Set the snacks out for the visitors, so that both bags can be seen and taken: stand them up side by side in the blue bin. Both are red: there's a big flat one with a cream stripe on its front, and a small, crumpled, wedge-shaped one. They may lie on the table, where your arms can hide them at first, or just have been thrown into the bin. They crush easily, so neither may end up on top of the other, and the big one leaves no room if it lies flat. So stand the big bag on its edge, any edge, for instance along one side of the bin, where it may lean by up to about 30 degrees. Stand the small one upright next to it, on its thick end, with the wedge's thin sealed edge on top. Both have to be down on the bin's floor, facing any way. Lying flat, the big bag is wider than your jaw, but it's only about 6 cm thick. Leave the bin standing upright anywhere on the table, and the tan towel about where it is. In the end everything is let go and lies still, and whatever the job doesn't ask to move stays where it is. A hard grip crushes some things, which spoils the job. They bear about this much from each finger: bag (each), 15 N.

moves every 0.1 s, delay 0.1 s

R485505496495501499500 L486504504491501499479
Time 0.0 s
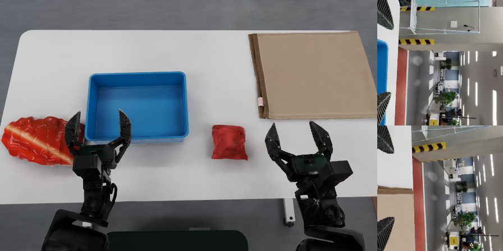C568 R574678334488511599599508511095e568658185 L453678339490500599599502510095e441663191

R471509492489503498500 L473509508482502499479
R452514488484503498500e504496492 L456504512476502499483e457499521
R443517485482504497500e505500501 L447507516470503498492e450501545
R436522484481502497500 L441504520469504500500
R438524486482502498500 L438508521467504499500e462494590
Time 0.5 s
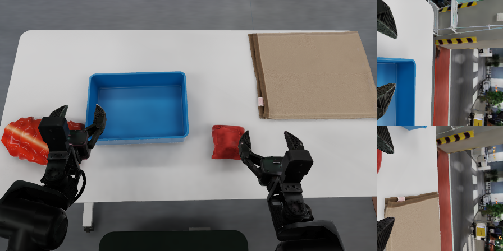C568 R557688329498538593600504501095e567657184 L437688343495543590600502504074e426661203

R452518492487502499500e486510521 L434512522466504498500e458479603
R463513495491501500500e495508520 L431514524466503498500e454460605
R482507498496500499500 L446507523476500499500
R492501500 L466508516483501499500
Re510501505 L486506507490501499500
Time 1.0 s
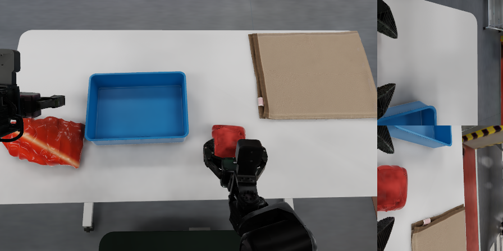C568 R539696325501554584600502497095e562661191 L410698351502584555600500497074e410650243

Re510501505 L493500503497500501500
hold
hold
hold
hold
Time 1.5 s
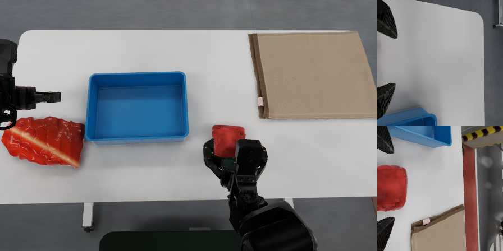C568 R539696325501554584600502497095e564661192 L408699353502587550600500497074e407645249

hold
hold
hold
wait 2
R500502500496500500500
R501505500493499500500
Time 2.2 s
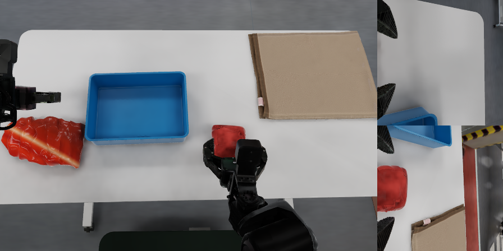C568 R539696325501554584600502497095e564661192 L408699353502587550600500496074e407645249

R504503502492500502500e503506522
R505506501489500502500e503507527
R508506503489499500500
R506505504489499502500
R504512504492500502500
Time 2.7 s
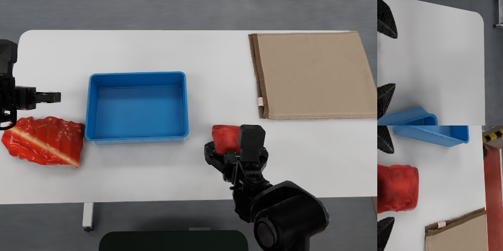C568 R540702323497571571600504500095e564664203 L408699353502587550600500496074e407645249

R504517506496501501500e511501513
R500526502e522499504
R502530502
R498526500
R498521498
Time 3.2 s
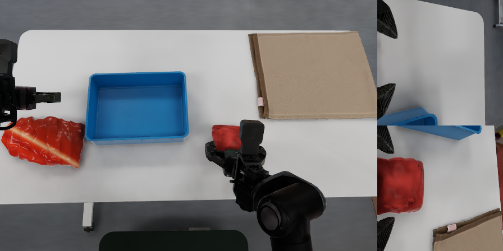C568 R540712326496574567600506499095e568664208 L408699353502587550600500496074e407645249

R499514499e519498503
R500511498e522497505
R502507500
R500502500
hold
